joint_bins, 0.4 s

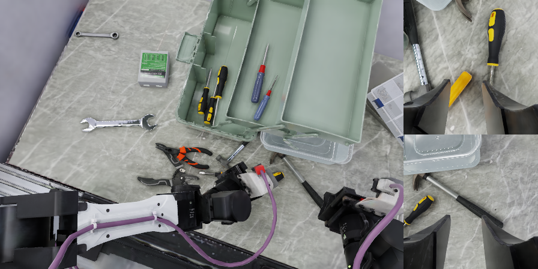R joints 10 45 40 -35 8 6, 246 -283 169, 77 -1 -63, -1 -100 1, 38. L joints -66 104 55 9 -22 -16, 226 -87 59, 62 -51 -60, -65 -76 -1, 39. Camera 160 16 763, 20 6 -98, 33 -95 1

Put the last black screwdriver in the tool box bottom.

123 127 127 128 124 125 109 125 137 136 131 130 131 114
